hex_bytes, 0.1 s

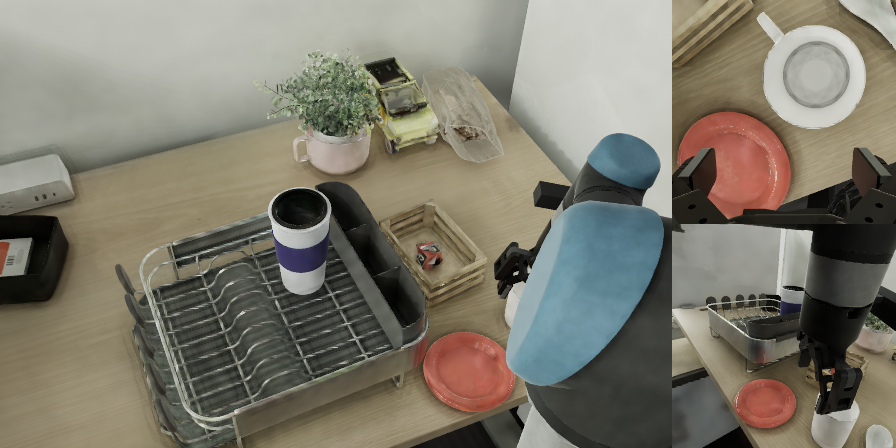R 286 851 652, -16 98 7, 98 17 -8, 85. Camera 972, 0 73 68, 100 0 0

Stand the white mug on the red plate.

85F82B8167EF8906FA015
